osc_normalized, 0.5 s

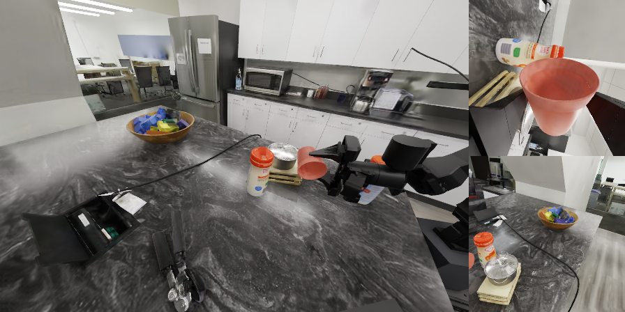R 447 -59 165, 95 -26 -15, 19 11 98, 67. Camera 625 318 428, 12 -81 -58, -98 -17 4

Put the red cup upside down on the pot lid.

[0.134, -0.255, 0.122, -0.706, 0.214, -0.084, -0.41]
